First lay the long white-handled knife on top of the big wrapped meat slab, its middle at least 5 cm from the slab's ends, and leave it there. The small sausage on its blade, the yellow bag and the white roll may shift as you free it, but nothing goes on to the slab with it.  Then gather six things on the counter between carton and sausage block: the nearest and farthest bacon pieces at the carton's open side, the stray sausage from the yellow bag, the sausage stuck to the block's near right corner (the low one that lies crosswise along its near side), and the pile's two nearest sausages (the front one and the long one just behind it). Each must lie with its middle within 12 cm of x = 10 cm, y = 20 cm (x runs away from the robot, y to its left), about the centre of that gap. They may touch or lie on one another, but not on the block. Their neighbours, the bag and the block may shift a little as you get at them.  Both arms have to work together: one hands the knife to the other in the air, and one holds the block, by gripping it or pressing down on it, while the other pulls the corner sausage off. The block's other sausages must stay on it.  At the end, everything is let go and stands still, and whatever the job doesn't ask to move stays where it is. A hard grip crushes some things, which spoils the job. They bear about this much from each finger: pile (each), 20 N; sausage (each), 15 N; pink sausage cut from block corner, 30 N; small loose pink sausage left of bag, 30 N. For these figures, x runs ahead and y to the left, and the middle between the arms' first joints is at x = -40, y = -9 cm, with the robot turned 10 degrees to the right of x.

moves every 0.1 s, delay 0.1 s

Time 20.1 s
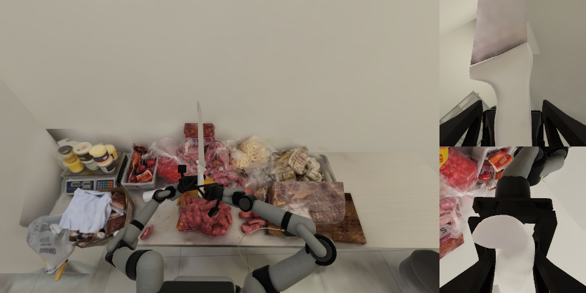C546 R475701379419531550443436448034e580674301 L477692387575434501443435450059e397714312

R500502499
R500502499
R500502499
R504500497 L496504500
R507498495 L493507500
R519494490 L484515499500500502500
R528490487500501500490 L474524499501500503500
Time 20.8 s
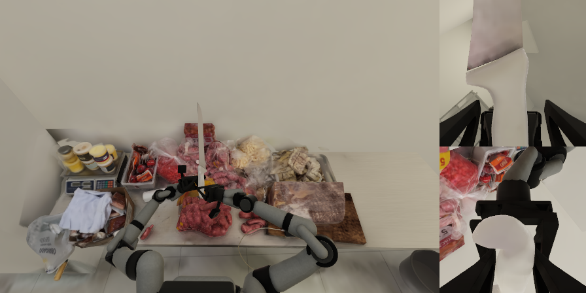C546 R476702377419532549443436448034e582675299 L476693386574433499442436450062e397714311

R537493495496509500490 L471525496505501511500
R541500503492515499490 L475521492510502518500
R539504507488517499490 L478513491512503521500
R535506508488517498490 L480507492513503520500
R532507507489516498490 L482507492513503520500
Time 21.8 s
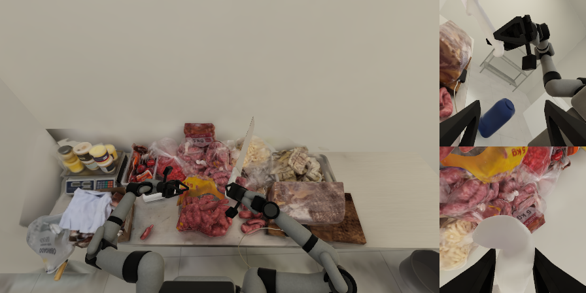C546 R511708381454558568425434506034e591687281 L457710378596492475476435428062e388697307

R533507509489517499490 L482507491513503520500
R533506510489517499490 L481507491513503520500
R533506509489517499490 L480507491513504520500
R532507509488517498490 L479508492513504521500
R531508509488517498490 L478508493513503521500
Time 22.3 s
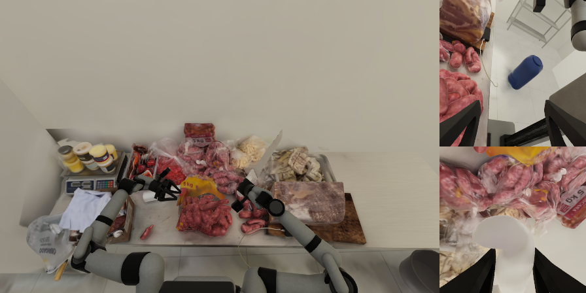C546 R528713385478573565431441543034e591688280 L448714374590532472491449414062e384686301

R530508509489517498490e497496508 L476508494513503520500
R529508508489516497490e496495509 L472510496513503520500
R530511508488516498490 L469511497513502521500
R529515506486516498490 L463512500513502521505
R529512507487517498490 L457512503513503520505
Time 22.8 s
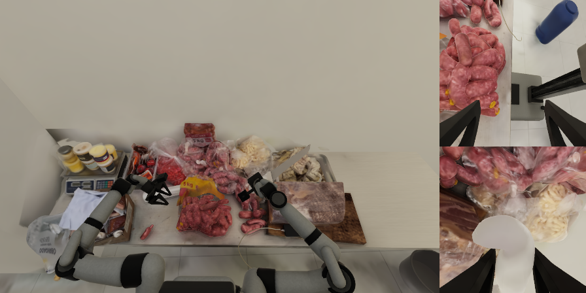C546 R546717389500585552448456573034e590685284 L435719372571567479500470405063e381677294

R528510508488516497490 L449512509512502518506
R529508508489516497490 L444512513511502517500
R529507508489516497490 L439513516509501515506
R528507508488516498490 L440512515509501515505
R528507509488516497490 L442512515509501515506e501500501
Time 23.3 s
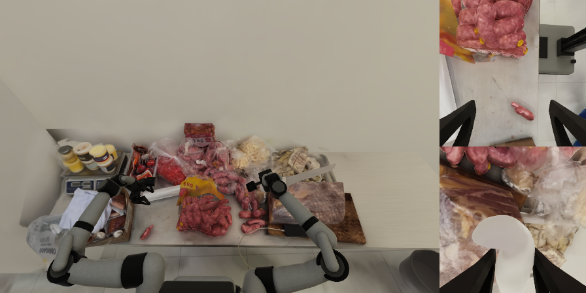C546 R563724393517594529474476593034e586678293 L409725378546589492500491400072e381674291

R527507509488516497490e482476524 L442511515509502514500
R528510509488516497490e480477526 L442510516509502514506
R529511509489516497490 L445510517510502514505
R523519508492511498490 L444512517510502514506
R518533505493507499490 L443514516509502514500
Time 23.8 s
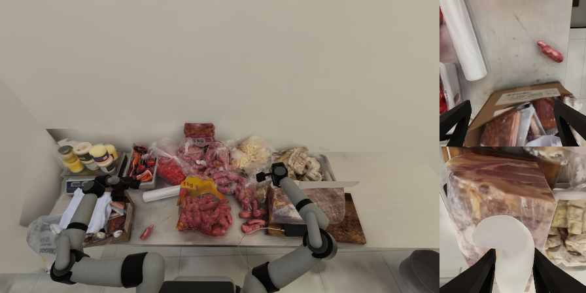C546 R579728397526597505503494600034e579670304 L379730386520598507495508400081e381677292

R513541501495503500490e491504514 L445513516509502513506
R509539500e494503510 L446513516510502513505
R502524501 L455521514508501511505e505516514
R498511505501497500490 L463529511506501509500
R499505503 L484528507503502504500
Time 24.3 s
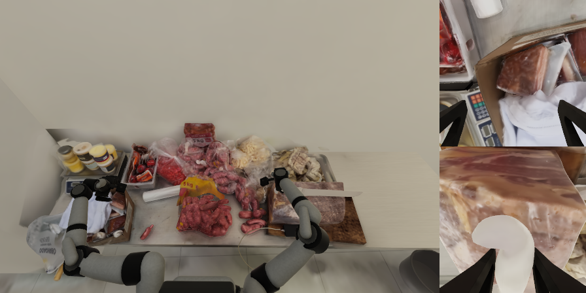C546 R586744397526596497509501600034e575673310 L351738394497597522489522403088e382685298

R498503501 L499522505
R498502501e496494503 L501510502
R498501501e496494502 L498502500
R497499501 L497499500
R495497502 L497499500
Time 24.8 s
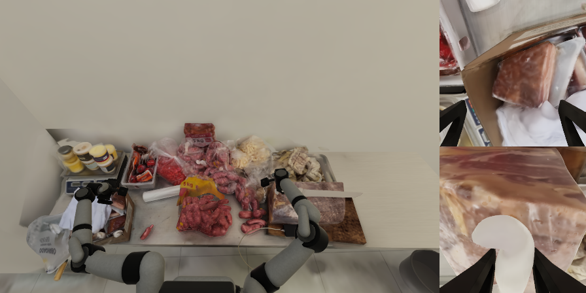C546 R587745397526596497508501600034e575672311 L350746396496597524486523404089e383689301

R498500500 L497499500
L498499500
L498500499
L498500499
hold
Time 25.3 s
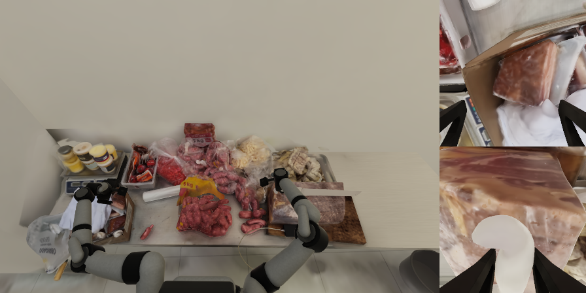C546 R586745397526596498507500600034e575672311 L350745396496597524487524404089e383689301

hold
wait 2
R500503500
R499506500
R500506500
R500508499
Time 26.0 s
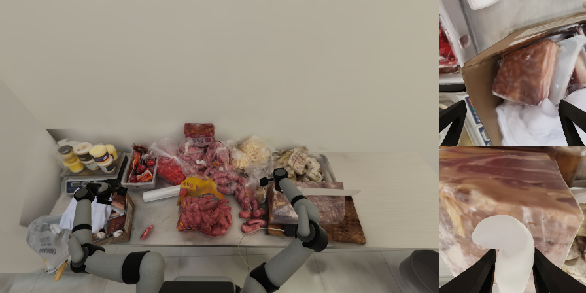C546 R585745398526596499507500600034e574672311 L349745396496597524487524404089e383689301

R501510499
R502508499e496497503
R502508499e496496504
R501507499
R498503501
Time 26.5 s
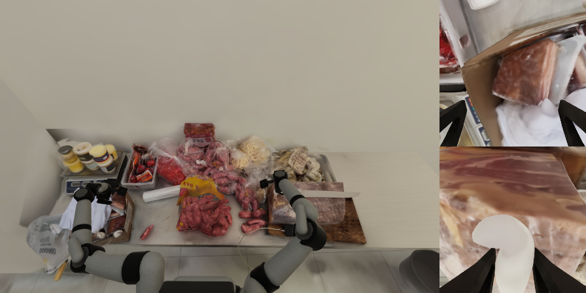C546 R586749397526596498507501600034e573672312 L349745396496597524487524404089e383689301

R499505500
R500508499
R500508499
R500508499
R500500500
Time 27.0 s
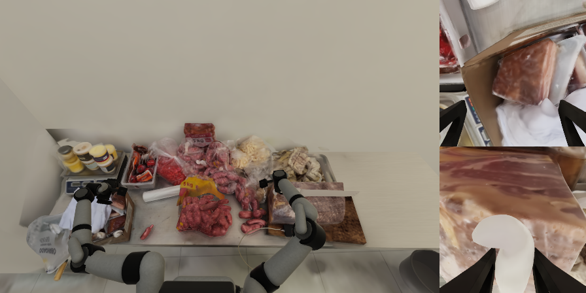C546 R586749398527596499506499600034e573672312 L349745396496597524487524404089e383689301

R500500500500500500490
hold
R500503499
R501503498499500500527
R500503499500500500527
R500502499500500500524
R501501499500501500505
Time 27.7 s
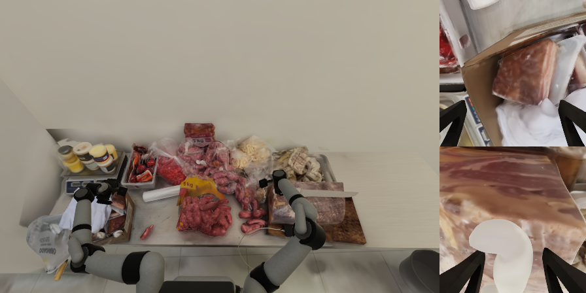C546 R585749398527596499506499600057e573672312 L349745396496597524487524404089e383689301

hold
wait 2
R500494499
R500486499
R500474500
R501462501
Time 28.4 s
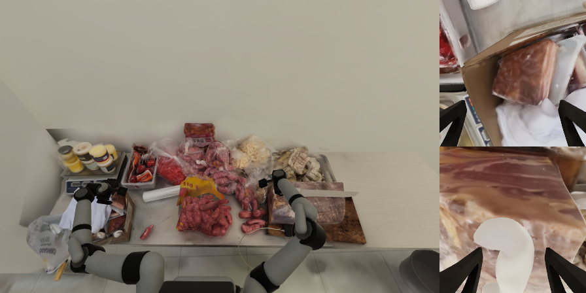C546 R585747398527596499506500600060e573670312 L349745396496597524487524404089e383689301

R501460501
R501464500
R501480499
R502493500
R502499499
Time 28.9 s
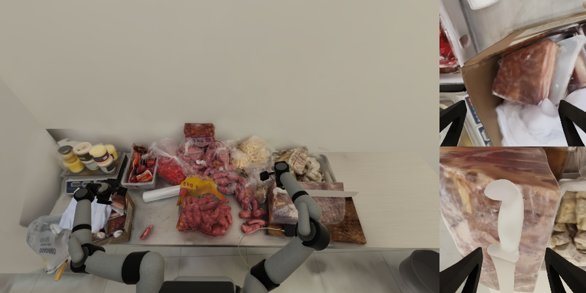C546 R585732399527596500506498600060e573664310 L349745396496597524487524404089e383689301

R502499499
R502499499
R502499499
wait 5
L500503500500499501500
L500506500
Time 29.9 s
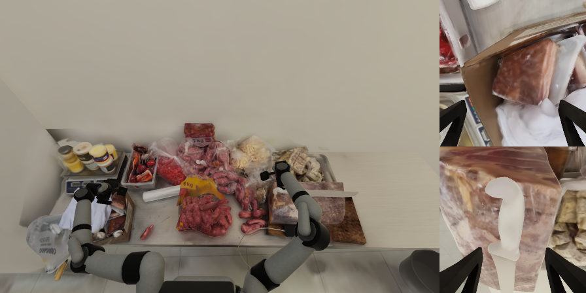C546 R585732399527596500506499600060e573664310 L349745396496597525487524404089e383689301

L500506500
L501508500500499501500
L501508501500499502500
L502508500
L501508499
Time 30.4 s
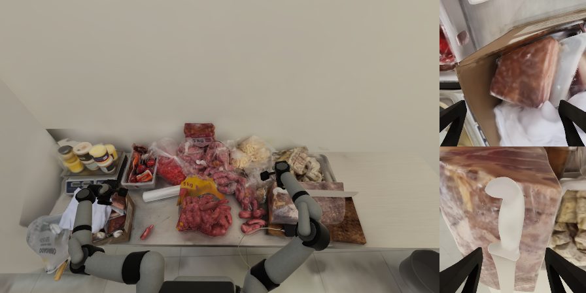C546 R585732399527596500506499600060e573664310 L348748396493597525488524404089e383690300

L501508500500499502500
L501509500
L502509500
L501508500500499501500
L502508500
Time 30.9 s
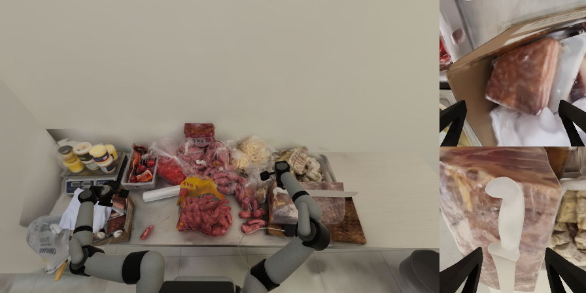C546 R585732399527596499506499600060e573664310 L348750396491596526488525404089e382690300

L503510499
L501509499499500501500
L501507500
L502509501
L503510501
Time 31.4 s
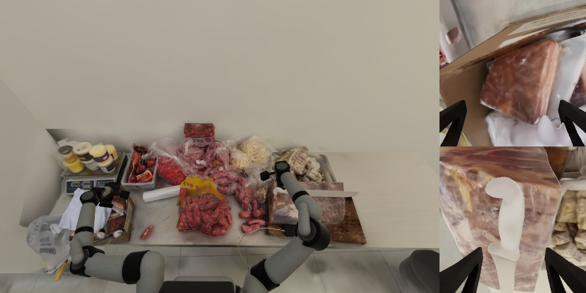C546 R585732399527596499506499600060e573664310 L348753396489596525488524404089e382691299

L503510500
L502509500
L501510500
L502509500
L502509500
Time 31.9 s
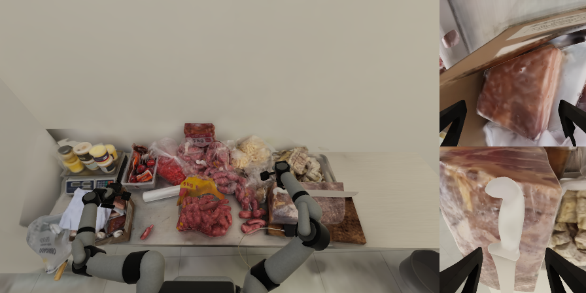C546 R585732399527596499506499600060e573664310 L348756396489596525488524404089e383693300

L502509501
L502508500
L502509500
L502508501
L502509501
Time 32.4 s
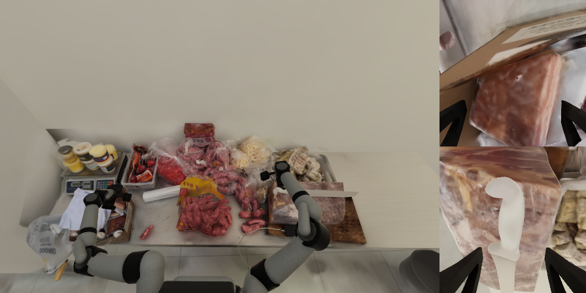C546 R585732399527596499506499600060e573664310 L348760396489596525488524404089e383695301

L503509501
L502509500
L502508500
L502505500500500500460
L502503499500500500460
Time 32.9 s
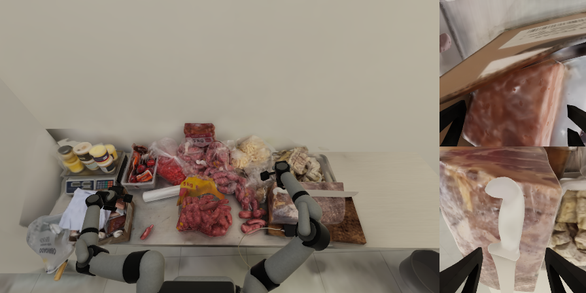C546 R585732399527596499506499600060e573664310 L348763396489596525488524404087e384696301

L502503499499500500460
L501502500500499500460
L502502500500500500460
L501502500
L502502500
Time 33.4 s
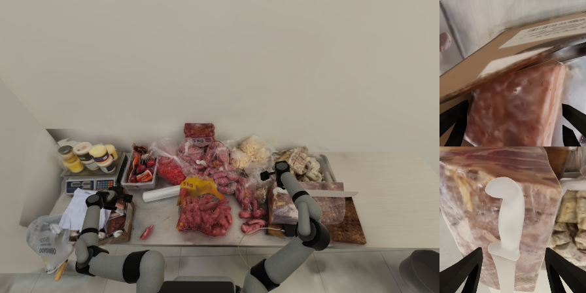C546 R585732399527596499506499600060e573664310 L348763396488596526488524404083e383696301

hold
L501501500
L501501500
hold
L501497500
L501493499
L501483500
L498472501
L498459501
L500448503
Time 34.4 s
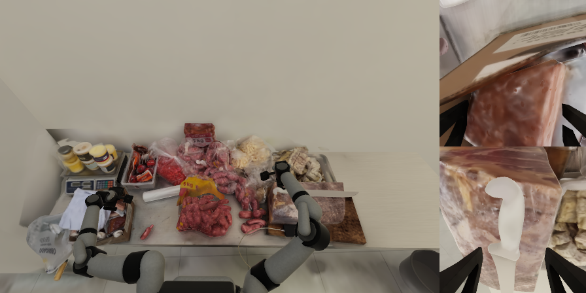C546 R585732399527596499506499600060e573664310 L350760394490597523487521403083e383693299

L506441502502497502490
L512442500502494501490
L525462502502487501490
L532482503502480502490
L542498503501480500490
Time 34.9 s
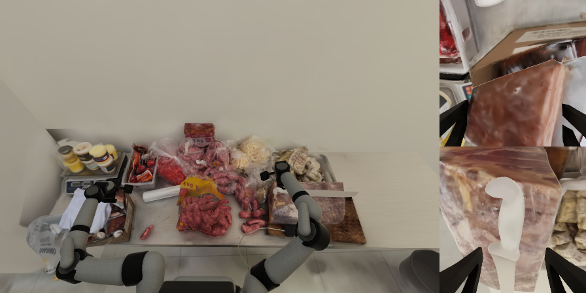C546 R585732399527596499506499600060e573664310 L357741394485596523502524403083e380682294

L542502505501480500490
L532514507502483500490
L527527509502487501490
L513540506502493501490
L507549503
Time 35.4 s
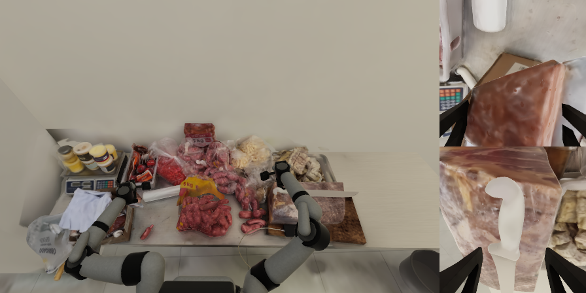C546 R585732399527596499506499600060e573664310 L375752395479596517531523408083e382687298

L499551502
L495549502
L499547504
L501548505
L500543504
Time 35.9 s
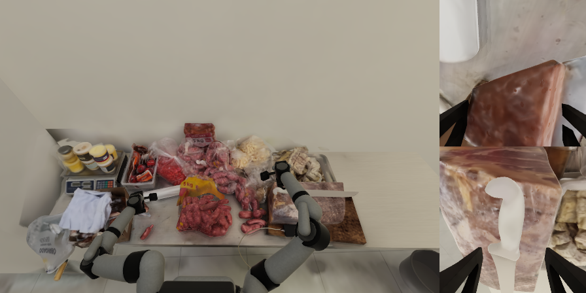C546 R585732399527596499506499600060e573664310 L375780394479596516532523408083e386702301

L500536504
L499524507
L497516509
L496505509
L497501505
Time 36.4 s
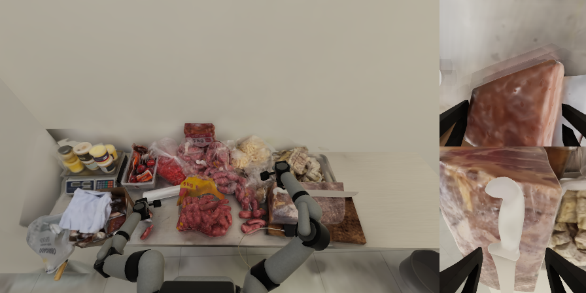C546 R585732399527596499506499600060e573664310 L376797394479596517532523408082e390713304

L498499503
L498499503
L498499503501500500514
L498499503501500500509
L498499503501500501508
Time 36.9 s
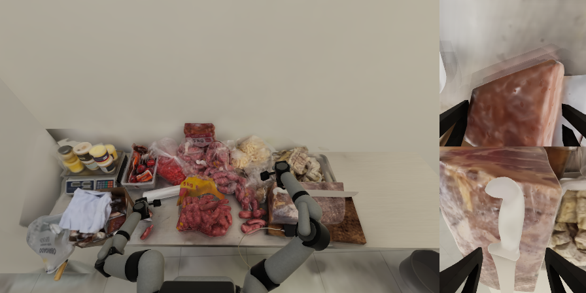C546 R585732399527596499506499600060e573664310 L376797395479596517532523408085e391713304

L498498502
L498498502
L498498502
L498498502
L499498502
hold
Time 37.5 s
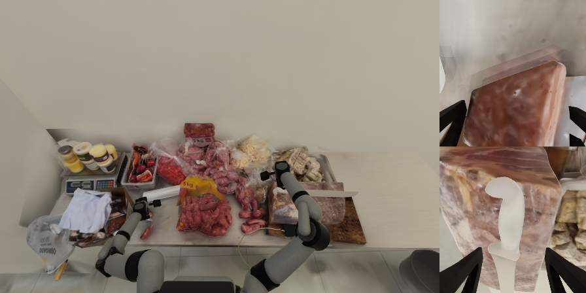C546 R585732399527596499506499600060e573664310 L376798395479596518531524408089e391713304

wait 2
L500496500
L500492500
L500482499
L499474499
L499454500
L499440498
L498430498
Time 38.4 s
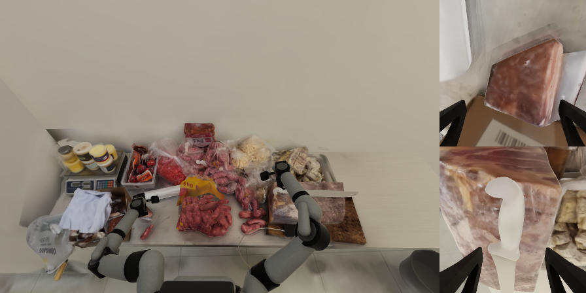C546 R585732399527596499506499600060e573664310 L375784396479596519531525408089e387706302

L495430496
L486442480496499500500
L477451466493500500500
L463469452491500502490
L459484445490500502490
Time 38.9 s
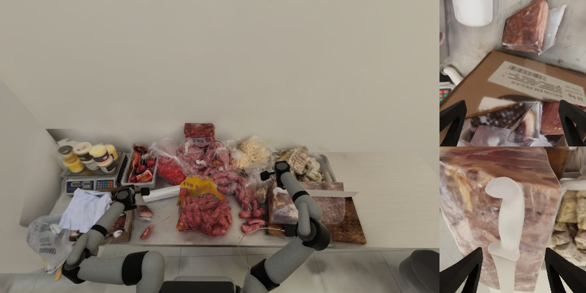C546 R585732399527596499506499600060e573664310 L369754388478597514531520407087e381684294

L459492442490500502490
L460499439489500502495
L474515459492500501500
L487527479496499500500
L501531491497500498500
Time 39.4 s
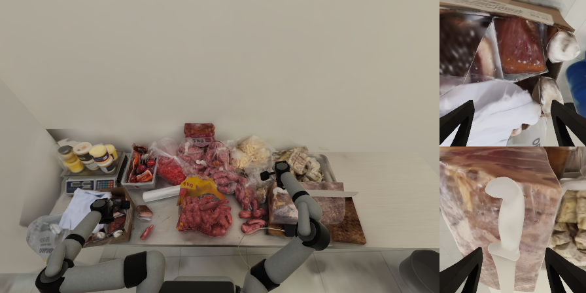C546 R585732399527596499506499600060e573664310 L350751366473596502530510405074e380669283

L504525493497501498500
L502511498
L500504498
L500502497
L500502498
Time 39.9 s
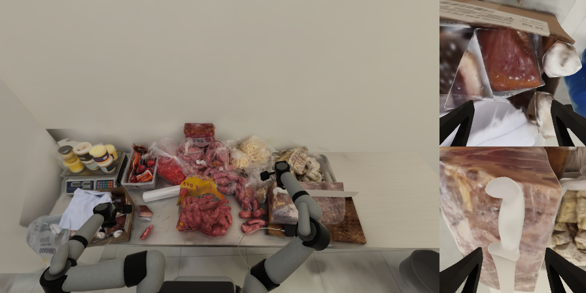C546 R585732399527596499506499600060e573664310 L351759365475597500530508405074e379672284

L500502498
L500502498
L500502498
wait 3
L498502498500499500500
L497504498
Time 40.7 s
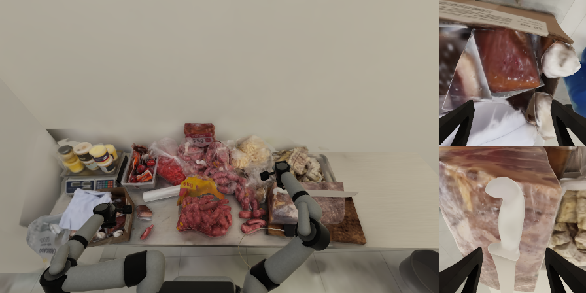C546 R585732399527596499506499600060e573664310 L351759364475597500530507405074e379672284

L496505498500498500500
L496507497
L497507497500498500500
L497507497
L498507498500498499500
